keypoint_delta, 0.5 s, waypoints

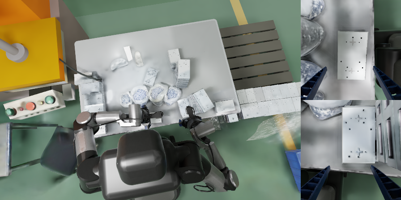R 251 1134 52, -9 95 30, 96 0 28, 91. L -22 1111 61, 28 96 4, 14 0 -99, 101. Camera 1184, -1 99 17, 100 1 0

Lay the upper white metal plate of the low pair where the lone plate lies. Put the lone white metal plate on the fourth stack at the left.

R507503499507502499500502491 L511504501490502496498502497
